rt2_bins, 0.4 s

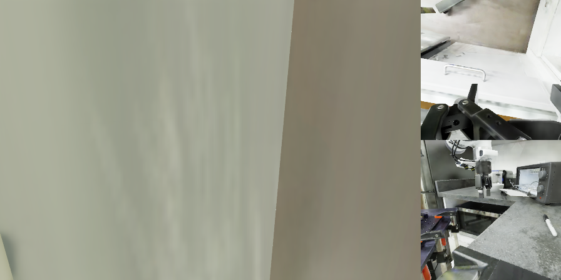R 389 69 39, 1 -11 -99, 44 89 -9, 88. Camera -134 547 546, 64 -60 -47, -68 -73 0

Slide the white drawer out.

0 98 109 113 110 142 210 0
